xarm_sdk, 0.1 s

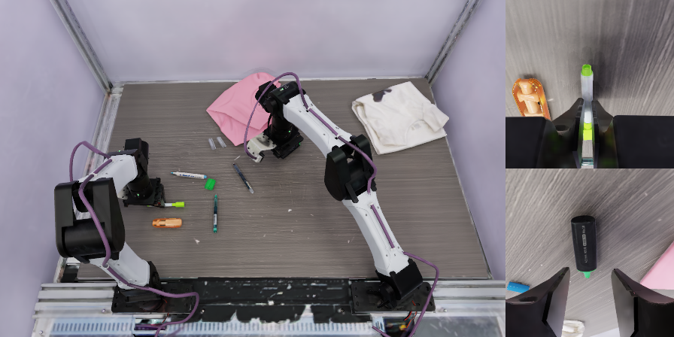R 449 -60 52, 2 4 -100, 75 66 4, 44. L 263 318 22, 1 12 -99, 100 3 1, 8. Camera -159 15 966, 49 3 -87, 0 -100 -3
right.set_servo_cartesian([448.7, -60.2, 52.1, 177.6, -0.8, 131.0])
right.set_gripper_position(416)
left.set_servo_cartesian([262.9, 318.1, 21.9, 179.2, -7.0, 91.7])
left.set_gripper_position(75)

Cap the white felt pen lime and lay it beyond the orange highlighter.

right.set_servo_cartesian([449.2, -68.9, 48.6, 179.6, 2.2, 132.1])
right.set_gripper_position(423)
left.set_servo_cartesian([259.3, 309.5, 16.5, 180.2, -5.0, 89.9])
left.set_gripper_position(0)
